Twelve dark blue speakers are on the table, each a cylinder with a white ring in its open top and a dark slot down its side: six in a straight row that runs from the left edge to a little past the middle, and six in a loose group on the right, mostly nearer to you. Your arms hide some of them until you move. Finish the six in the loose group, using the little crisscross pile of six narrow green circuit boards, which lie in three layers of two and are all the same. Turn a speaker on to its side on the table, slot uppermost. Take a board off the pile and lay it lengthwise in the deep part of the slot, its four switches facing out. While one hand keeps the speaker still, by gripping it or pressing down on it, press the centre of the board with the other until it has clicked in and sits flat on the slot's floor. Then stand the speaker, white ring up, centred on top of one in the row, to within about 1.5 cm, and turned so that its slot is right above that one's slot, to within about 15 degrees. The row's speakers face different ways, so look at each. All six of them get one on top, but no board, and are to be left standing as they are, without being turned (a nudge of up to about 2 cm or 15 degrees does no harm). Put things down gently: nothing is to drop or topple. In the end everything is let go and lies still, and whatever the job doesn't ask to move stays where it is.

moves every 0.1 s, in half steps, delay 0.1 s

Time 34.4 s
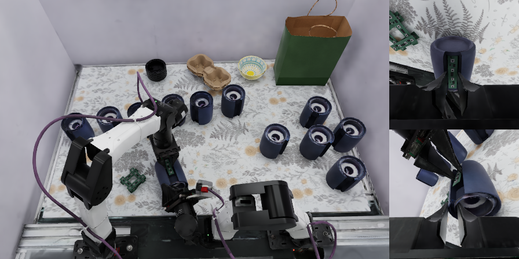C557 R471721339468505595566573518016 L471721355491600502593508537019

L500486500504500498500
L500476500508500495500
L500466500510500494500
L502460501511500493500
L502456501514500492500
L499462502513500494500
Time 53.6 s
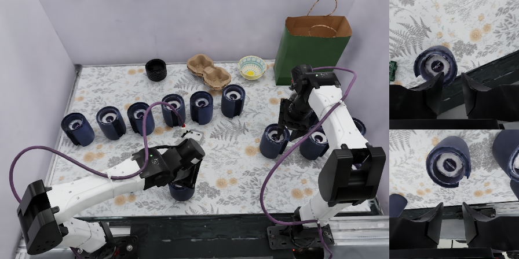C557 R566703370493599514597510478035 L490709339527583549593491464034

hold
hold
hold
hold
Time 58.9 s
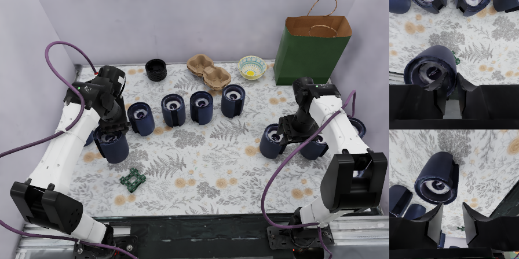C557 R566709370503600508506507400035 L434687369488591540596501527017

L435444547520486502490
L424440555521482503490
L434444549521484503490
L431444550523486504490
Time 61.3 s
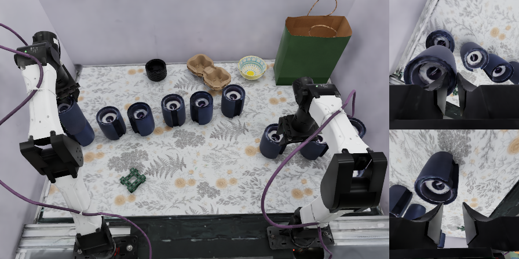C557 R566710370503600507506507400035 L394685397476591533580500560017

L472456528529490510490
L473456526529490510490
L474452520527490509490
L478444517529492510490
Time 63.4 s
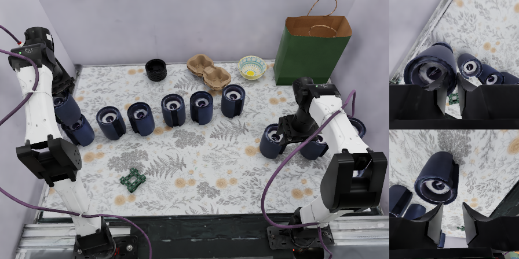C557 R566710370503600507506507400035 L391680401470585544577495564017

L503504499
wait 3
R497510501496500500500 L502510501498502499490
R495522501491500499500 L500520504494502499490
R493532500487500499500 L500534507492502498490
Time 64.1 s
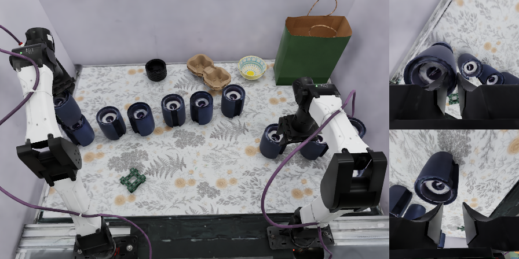C557 R566710370503600506506506400035 L391680401470585543577495564017

R492534502487500499500 L498546511488502497490
R493532500487500499500 L497550512486502496490
R495530501488500500500 L497550512486502496490
R496526500488500500500 L499542509490502497490
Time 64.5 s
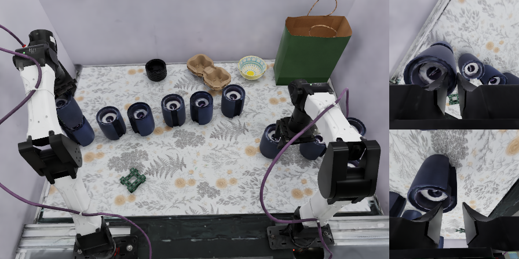C557 R565716370503600498507498400035 L390686402471587539577497564017

R496524500491500499500 L500528504492502498490
R496514500 L502514501
R496506500 L500518500494502499490
R496502500 L501518498494502499490
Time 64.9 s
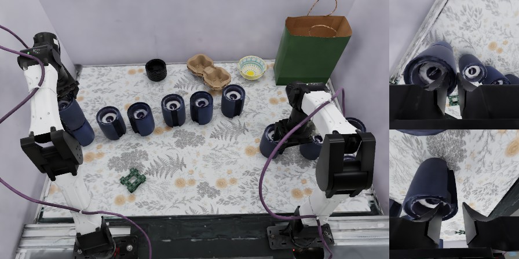C557 R565719370503600493506493400035 L390689404471588537577498564017

R496502500 L502518497494502499490
R496502500 L502516497494502499490
R496502500 L502516497494502499490
R497502498498500499465 L502516497494502499519
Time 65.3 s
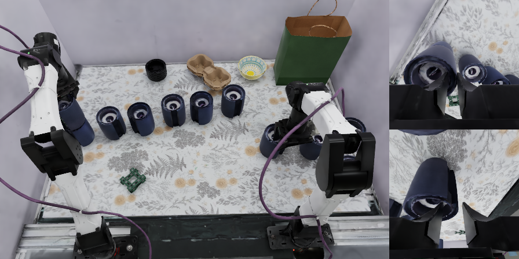C557 R565719371503600494507493400035 L390690404471588537577498564017

R498502499498500499465 L502516497494502499519
R501502498498502499479 L502516497494502499518
R499502497497500501483 L507518488491502495500
R498502496497500501483 L510520483488502493500
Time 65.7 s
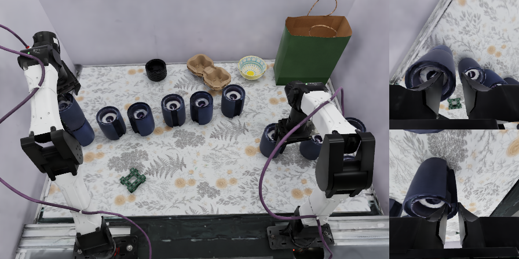C557 R565719371504600494506494400017 L389689406469587539577498564034

R498502496497500501483 L510520483488502493500
R498502496 L510520483490502494500
R498502496 L510518487490502494500
R499502497 L508516491491502495500
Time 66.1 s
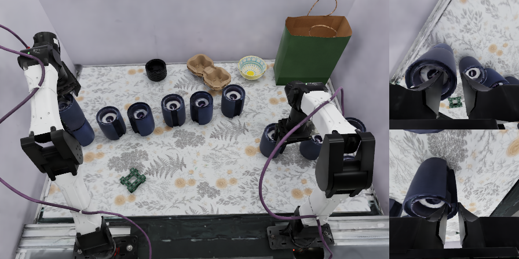C557 R565719371504600494506494400017 L389689405470588538577499564035

R500488496 L508504491498502496500
R500472496 L506488494
R500452496502500501490 L504470493509500501500
R500432496 L503454490512500503500
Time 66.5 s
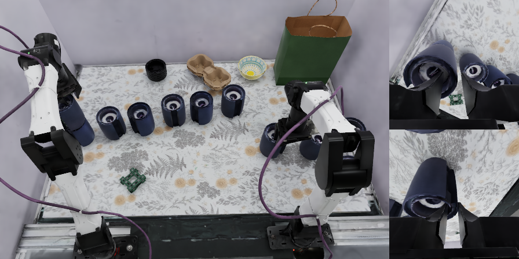C557 R565719371504600493506492400017 L390690403472589535577499564035

R497416494506494497490 L503442490516500505500
R493406496511486493490 L504430486520500505500
R481414500521474484490 L508418482518504506500
R473424498525466478490 L514410480516510505500
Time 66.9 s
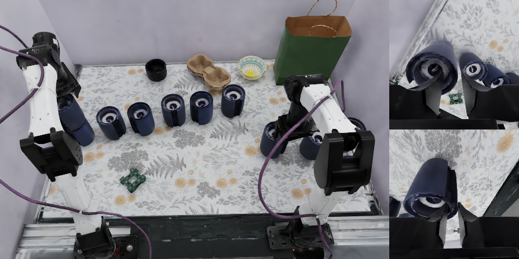C557 R564712370507599490509489401017 L390687402471588537577498563035

R469434493528460472490 L535420467510524506500
R470434492530460469490 L556438452503534506500
R474432496534460469490 L573476436494542506500
R478432501538462467490 L584486433494546506500
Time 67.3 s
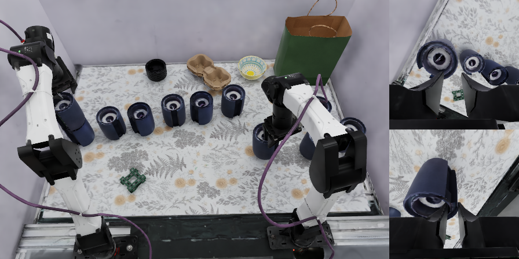C557 R556711367519598494529488405017 L393679398473587542583499556035

R495434509538474476490 L561482455502536504500
R497438512538476476490 L553486469509534505500
R497440512538478476490 L550498474509534505500
R503440515538480476490 L547510475504532505500
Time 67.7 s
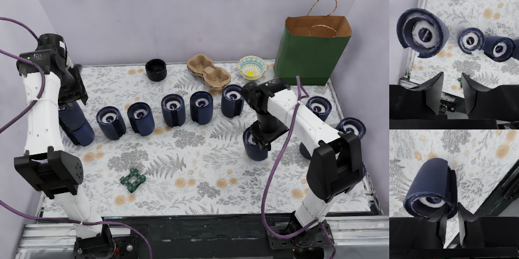C557 R549709365531595505546489412017 L404680386481590540592503538035

R495442513538476476490 L553512473507534504500
R493444512538476476490 L557514473509538505500
R500444516538480476490 L551518472507534504500
R497446517539478474490 L553520473508536502500
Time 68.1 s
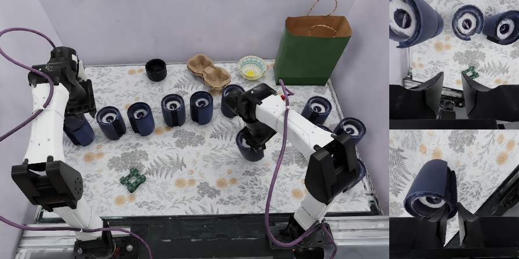C557 R544709363538592514557489419017 L411685380486591538597505524035

R496446519540478472490 L554526476506538501500
R501448522538480471490 L549532476506534501500
R496450523538478471490 L550536474503538502500
R494454526539478470490 L550540474504538500500
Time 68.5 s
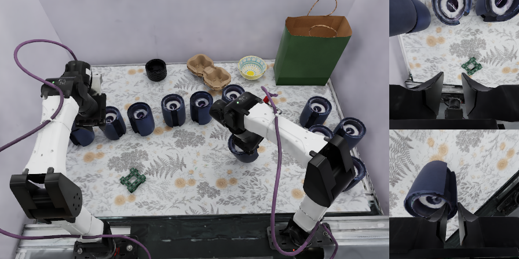C557 R539708360543587525567488427016 L419692373492593537600506506035

R493454528538480471490 L546536476504536500500
R491448532541478471490 L547540475504536500500
R489444535542476472490 L550542474505538499500
R492440537542478472490 L546540476505536499500
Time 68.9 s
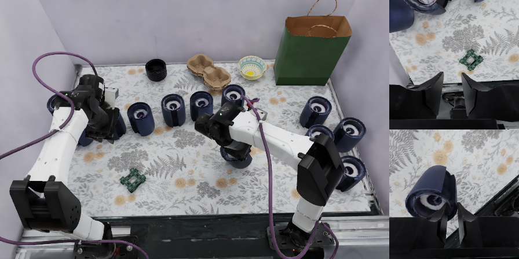C557 R533710358548581534575482436016 L425700367497594533599507488035

R487436539544474473490 L546544474504538498500
R485434538545472471490 L547546475504538498500
R488432540544474473490 L542546476504536498500
R486430540545472471490 L546550474504538498500
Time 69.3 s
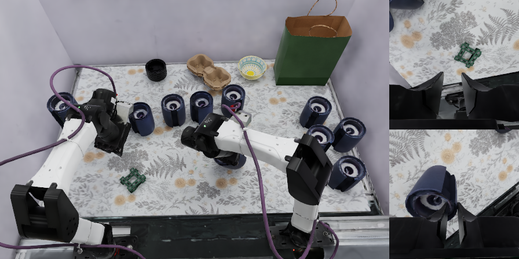C557 R527710357550574544581478447016 L431709360503596529595506470035

R482428543545470471490 L546552474504538498500
R488426544545472471490 L542548476504534498500
R481424544546468469490 L543552474504536498500
R478420545547466467490 L541552478505536496500
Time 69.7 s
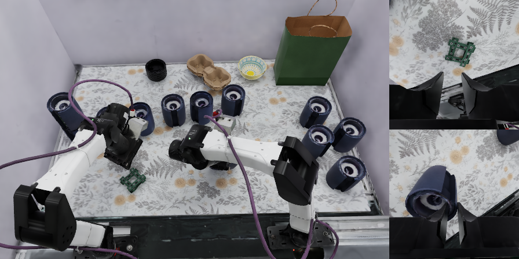C557 R521712356550568554585473456016 L436718354507597524588505453035

R483418545546468469490 L537548480505532496500
R479416548546464469490 L533544487506530494500
R479412548546464469490 L529538494508524495500
R478408552546464469490 L525536496508522495500
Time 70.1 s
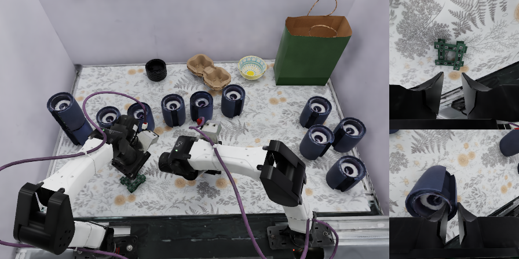C557 R515713355548560564588466466016 L440726349510597521580504440035

R486408552545472475490 L521524501506516494500
R488408551545474478490 L516516505506512494500
R493406552545476478490 L513514505506508494500
R491406550545474478490 L511516502505506496500
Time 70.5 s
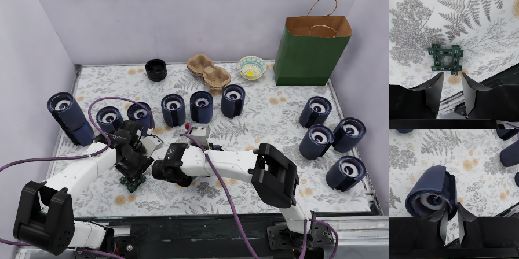C557 R510713356546554571588461473016 L442730349512597521575505434035

R489406549543474479490 L510518499502506497500
R490404548543474479490 L512514500502506497500
R487404550543476481490 L512512500502506497500
R486404552545476483490 L510510499
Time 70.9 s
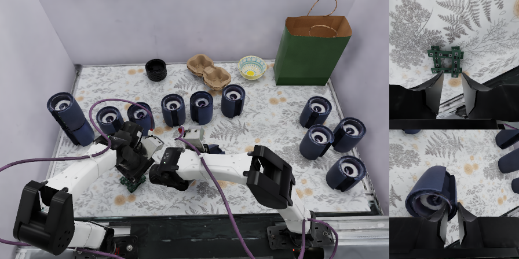C557 R508713356544550574587456478016 L442731349513597522574506433035

R489404549544478484490 L509510496
R497404549542480488490 L509510496
R499402548541482489490 L509510496
R499402548542484492490 L506508497
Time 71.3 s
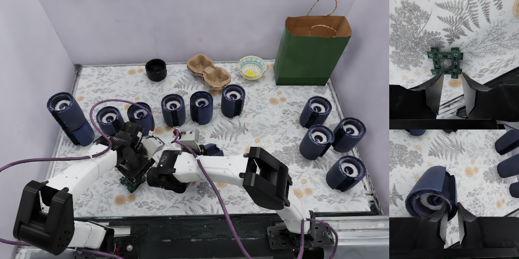C557 R507713356543548576587454481016 L443732348513597522573505432035

R499402548542484492490 L504504500
R499404548541486494490
R500406547541486494490
R503412541538488495490
